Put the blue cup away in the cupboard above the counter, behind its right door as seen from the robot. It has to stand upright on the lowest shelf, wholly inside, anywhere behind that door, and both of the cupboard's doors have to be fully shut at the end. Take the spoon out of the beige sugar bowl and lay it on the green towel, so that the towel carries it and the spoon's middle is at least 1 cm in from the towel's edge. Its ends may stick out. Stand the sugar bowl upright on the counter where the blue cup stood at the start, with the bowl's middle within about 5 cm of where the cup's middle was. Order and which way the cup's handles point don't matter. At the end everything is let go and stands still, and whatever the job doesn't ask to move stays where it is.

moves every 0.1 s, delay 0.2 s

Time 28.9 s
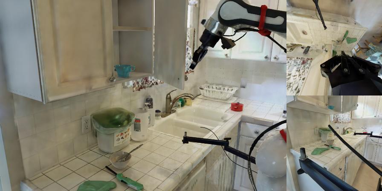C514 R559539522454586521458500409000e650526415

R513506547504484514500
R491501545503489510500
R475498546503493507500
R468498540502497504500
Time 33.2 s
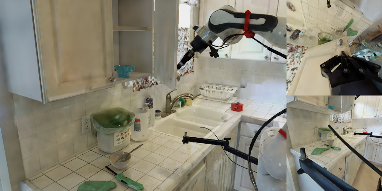C514 R535541539438576518473501404000e644521433

R422503502498513499500
R422501511499514499500
R421498518499514499500
R421497525500514499500
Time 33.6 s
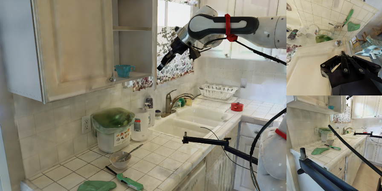C514 R509542537440576525461500408000e630518436

R420496530500514498500
R425495533500513498500
R428495536501512499500
R441495534501510499500
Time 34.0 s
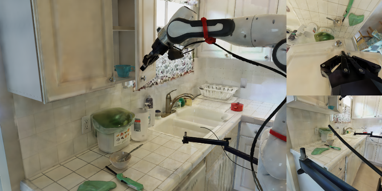C514 R492543541443576530452499412000e616517441

R453494530501509499500
R465493526501508499500
R472492522501507499500
R478492518500506498500
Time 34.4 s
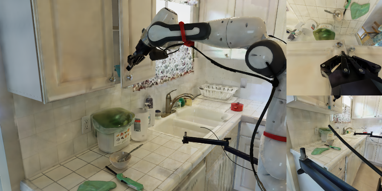C514 R477544548445576534446499416000e601518447

R483493516500505498500
R487495514500504497500
R489497513500504497500
R493497510499504497500
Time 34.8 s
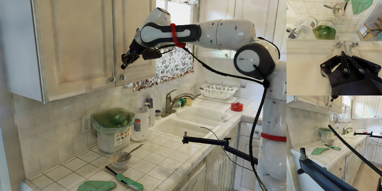C514 R471543552445575537444499417000e595520450

R496497507499503497500
R499497506499503497500
R501497504499502497500
R501498504499502497500
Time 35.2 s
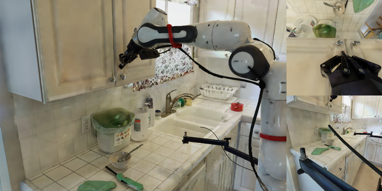C514 R469542553445575538443500418000e592521452

R501499503499502497500
R500498503499502497500
R499499503
R499499502
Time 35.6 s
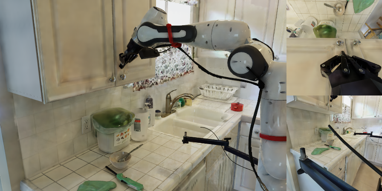C514 R470542554448577537442500419000e591522452

hold
hold
hold
hold
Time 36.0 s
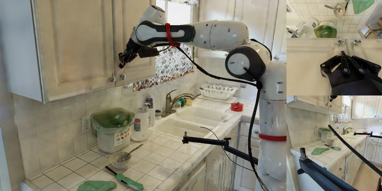C514 R470542554449577537441500419000e590522453

R507503499500499500500
R515507497500498500500
R533517491499494499500
R550526484499490497500
R561544480498484496514
R566558476497478496500
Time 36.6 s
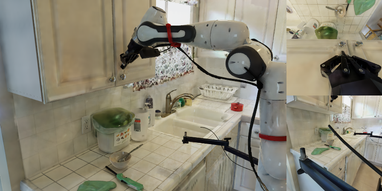C514 R477546555451580536444502417001e595521451

R555576479497473496506
R543588483498470496500
R530594487499469496500
R522596492500469496506
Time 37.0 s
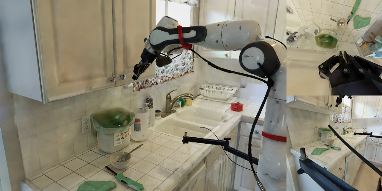C514 R492567552451585519466502406009e601519450

R517595496501469496511
R514594500501469496509
R510593503502470495510
R508593505502470495506
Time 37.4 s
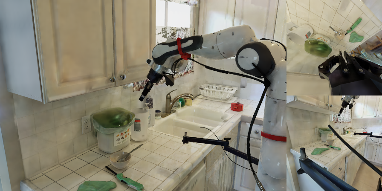C514 R497592552453588506493503400019e598520453

R501592508502470494510
R495590512502470494506
R484586518504472495511
R475583523505473496506
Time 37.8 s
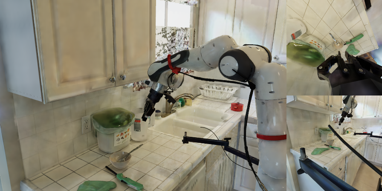C514 R500625556463593494526504404031e585528463

R469574525505476497508
R466566526505478498500
R470547523505483499500
R475531519504488500500
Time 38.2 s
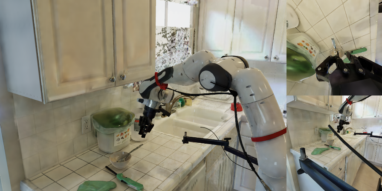C514 R495646561471595490546505412040e574539472

R483513513503492501500
R490501508502495502500
R495494503501496502500
R498493500500497502500
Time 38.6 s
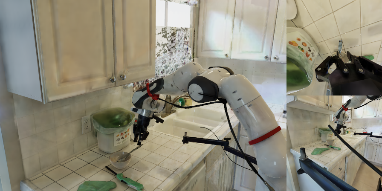C514 R489656566473596491554507416040e567548478

R499493498500497502500
R500495497
R500496496
R501496496
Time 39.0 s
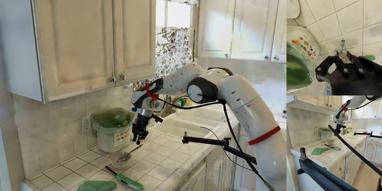C514 R488655567472596491555508417040e567549479

R501496496
R501496497
R502497497
R502499497
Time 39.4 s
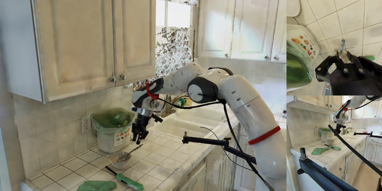C514 R488655567472595491556509418040e567549479

R502500497
R502501497
R502502498
R502501499
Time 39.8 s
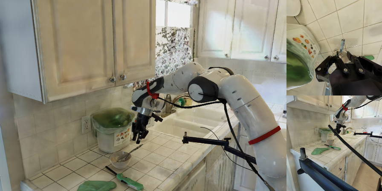C514 R488654566472595490556508418040e568548479

hold
hold
hold
hold
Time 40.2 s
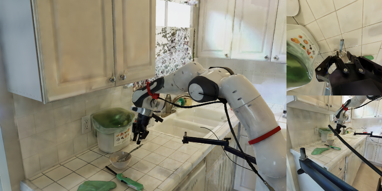C514 R489654566472595490556508418040e568548478

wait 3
R497506500
R496512500
R492524499
R489534499500501500500
R486542500
R484546501501502501500
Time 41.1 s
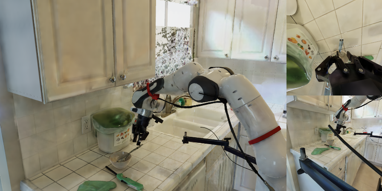C514 R488659564472596489557507418040e567550479

R486535504
R489522506
R491510508
R492503509
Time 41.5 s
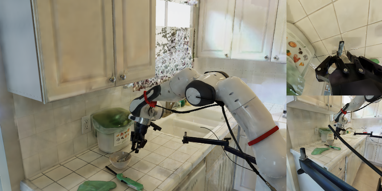C514 R486669562473596490556507417040e565553480

R492502509501501502460
R492502508501501502460
R493503507500501501463
R495504505500500500472
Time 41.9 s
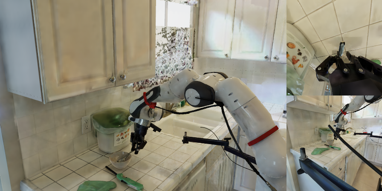C514 R485668563472595490555508417023e564554480

R496504504500500500482
R498503502500500500484
R499493500498500503484
R499484498496500505484
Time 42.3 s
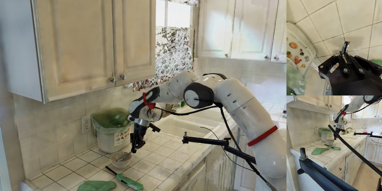C514 R484669565471595491555509417016e564555481

R498466495491500511490
R498449492487499517490
R499437481485499520490
R499431471485500521490
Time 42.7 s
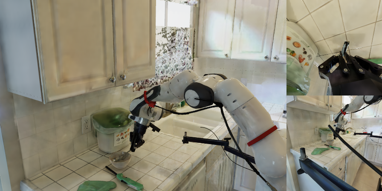C514 R482663566459590485552510415016e568553483

R497443456488500516490
R496459443490500512490
R489482425493499506490
R483498414495500503490
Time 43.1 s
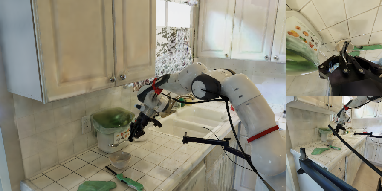C514 R478648562444580478549511414016e573548483

R477513409
R475521407500502498490
R475526409502502496490
R476528412502502495490
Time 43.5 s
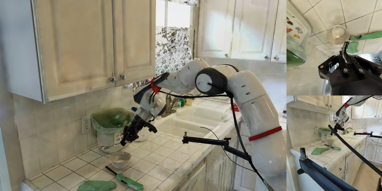C514 R464651536440576474548509413016e571543476

R477528417502502494490
R476528421502503494490
R479526432502503495490
R481525441502503495490
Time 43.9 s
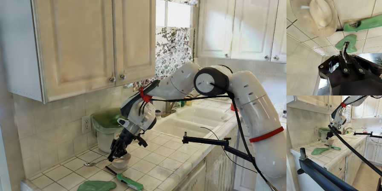C514 R453659515442578476548509413016e566543470

R489520457502503496490
R495515471502503496490
R501508485501503497490
R504503494501502498490
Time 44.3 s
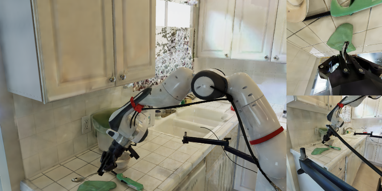C514 R445666499444579477548509413016e561545465

R505500498
R505499498
R505499498
R505499498
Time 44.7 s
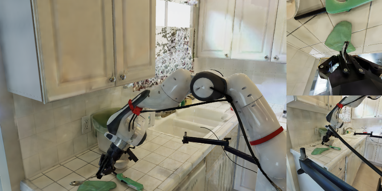C514 R445666498444580478547509412016e560546464

R505499497
R505499496
R505499496
R505499496
R505498498
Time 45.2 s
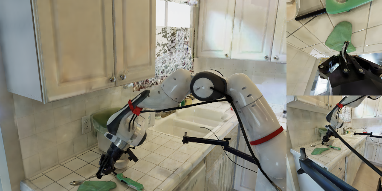C514 R445667498444580479546509412016e560546464

R505497499
R504497501
R502498501
hold
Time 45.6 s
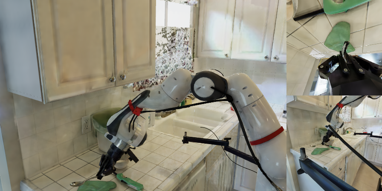C514 R446666497444580479546509412016e560545464

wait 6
R500510501
R500518502
R500533505
R499544507
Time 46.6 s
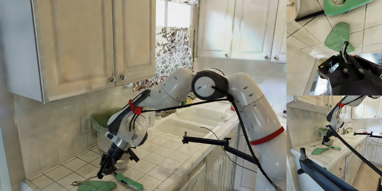C514 R447667497445581479546509412016e560546464

R496537508
R492524509
R488511508500500504490
R486502507500500504490
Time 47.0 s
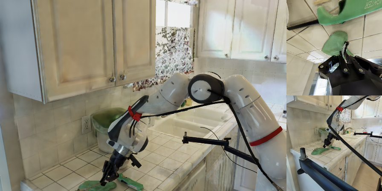C514 R450678497448583478547506412016e558549465

R486499506500500504516
R488499504500500504516
R490502504500500503516
R494504503500500502509
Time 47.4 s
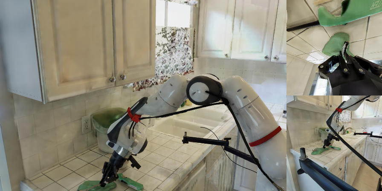C514 R448677498446582479547507412023e557551466

R497504502
R499503501
hold
hold
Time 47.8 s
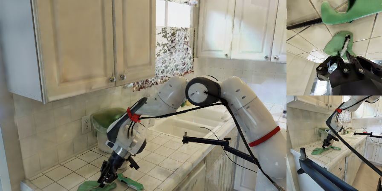C514 R446678499445581478547508412032e557552468

R501498499
R501498499
R502498499
R502498499
R502498499
R502498499
R502498499
R504490500
R506482501
R513465508503501498500
R522453514505502495500
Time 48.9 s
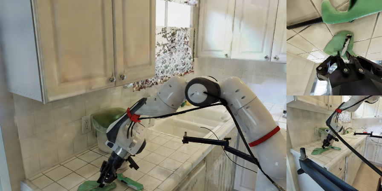C514 R446677500444580479546509412032e558551467

R537452531512504488500
R547456544518506483500
R556469555523508478500
R560481562526510476500
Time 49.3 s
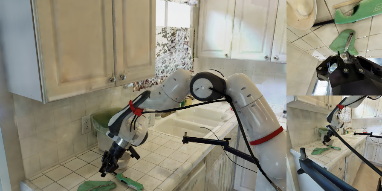C514 R452662512452587492545518413032e561543462

R558496561524510479509
R553505558521510482509
R542510545515508487510
R531511535511506490500
